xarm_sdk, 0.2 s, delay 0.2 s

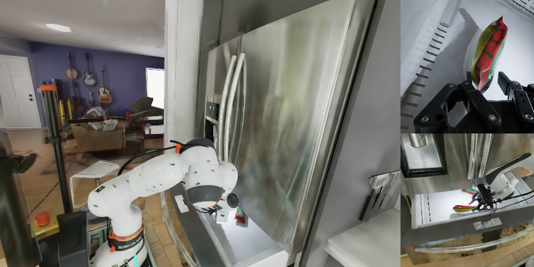R 538 85 -143, 26 67 -70, 93 3 37, 48. Camera -84 -608 594, 54 80 -25, 83 -55 7
arm.set_servo_cartesian([538.2, 85.4, -143.3, 151.9, -37.8, 109.7])
arm.set_gripper_position(466)

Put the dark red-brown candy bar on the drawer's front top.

arm.set_servo_cartesian([503.3, 47.8, -117.5, 151.3, -32.1, 122.4])
arm.set_gripper_position(76)
